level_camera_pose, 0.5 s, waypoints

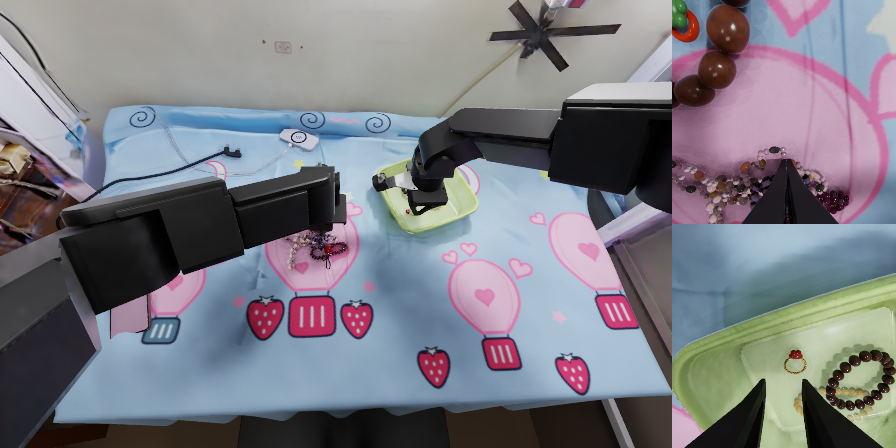R 179 555 357, 2 100 -2, -3 2 100, 27. L -29 586 317, 1 100 1, 100 -1 0, 0. Base. Camera 599, 0 87 49, 100 0 0
R545639339502600498497502600027 L493647329501600501600499500000 B500500500

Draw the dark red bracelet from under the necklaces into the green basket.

R536626338480598498492501600023 L492647329500600500600500500000
